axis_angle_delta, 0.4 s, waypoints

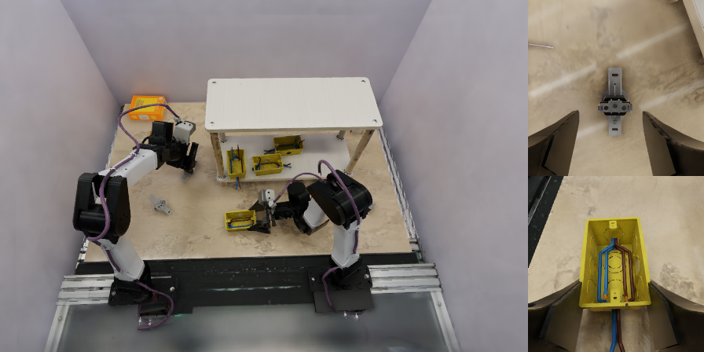R 209 -30 39, -1 98 -19, 100 1 -1, 61. L 437 198 76, 56 -27 -78, -43 -90 1, 66. Camera -166 -26 983, 50 -6 -87, -7 -100 3

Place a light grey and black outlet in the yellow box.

right position: 0.0 0.0 0.0; gripper: 2.0
left position: 0.3 -0.5 -4.0; rotation: -0.34 -0.88 -0.34 3.1; gripper: 6.6
